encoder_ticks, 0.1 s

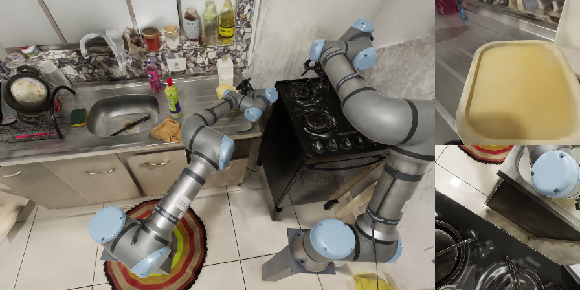R joints -90 -119 -71 -77 111 -134, 707 -390 398, 5 35 -93, 70 65 29, 88. L joints -120 -169 -30 -63 144 -80, 827 -25 147, 47 65 -59, 81 -59 -1, 88. Camera -193 4 1159, 56 2 -83, 6 -100 1
1029,694,1239,1177,3307,526,88,681,127,1702,1331,3681,1136,88

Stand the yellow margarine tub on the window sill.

1029,694,1239,1177,3307,526,88,681,128,1701,1332,3682,1136,83
